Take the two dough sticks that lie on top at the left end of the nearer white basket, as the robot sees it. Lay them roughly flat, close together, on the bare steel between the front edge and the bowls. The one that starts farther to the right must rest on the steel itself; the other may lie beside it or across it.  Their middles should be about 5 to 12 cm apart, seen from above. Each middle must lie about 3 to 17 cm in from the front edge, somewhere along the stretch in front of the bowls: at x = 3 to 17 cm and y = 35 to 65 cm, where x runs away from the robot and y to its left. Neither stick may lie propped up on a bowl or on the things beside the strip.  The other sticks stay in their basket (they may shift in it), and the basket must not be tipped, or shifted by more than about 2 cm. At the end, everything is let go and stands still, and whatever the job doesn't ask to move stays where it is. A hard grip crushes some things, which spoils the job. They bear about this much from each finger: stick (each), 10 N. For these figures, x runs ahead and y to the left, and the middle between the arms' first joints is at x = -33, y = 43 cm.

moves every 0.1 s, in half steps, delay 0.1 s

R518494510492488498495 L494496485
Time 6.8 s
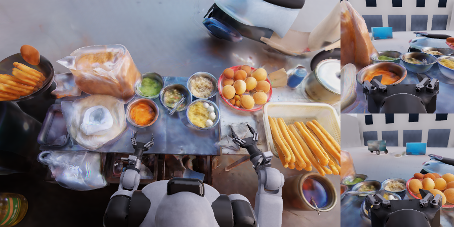C564 R598742352476524594597499525090e606755198 L469779357520524595598501480090e440758196

R535488519484476496495 L489492469
R559480528484474493494e640408552 L485490460e457452467
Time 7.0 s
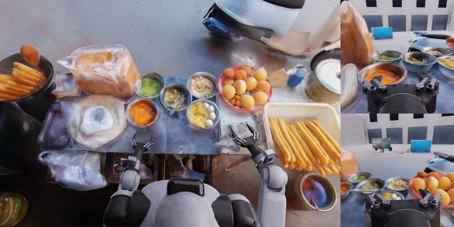C564 R598741353469529591595500532088e612752201 L468779356519524595598500480090e439756194

R559482528483474494494e636384549 L485488460e448448471
R559490525479474492494 L488490461
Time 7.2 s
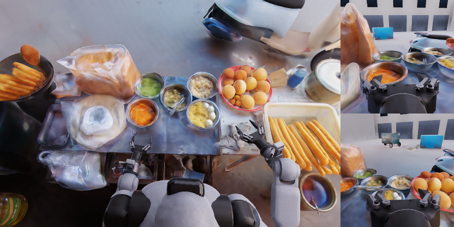C564 R603738356460534585591501542084e626743207 L466777352519524595598500480090e435751191

R558488526482474492494 L485490460
R559486528483474494494e583376569 L484488461
